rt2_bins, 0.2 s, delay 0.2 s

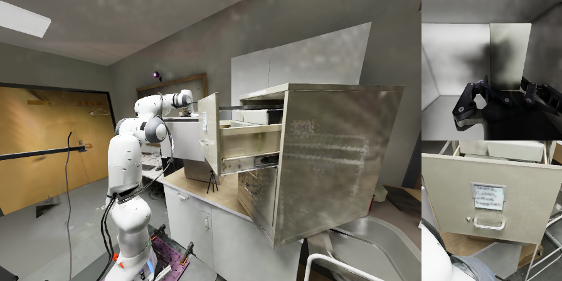R 558 135 489, 0 0 -100, -99 -14 0, 79. Camera -182 -539 686, 82 53 -23, 53 -84 -4

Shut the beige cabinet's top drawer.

0 128 128 128 128 128 128 0
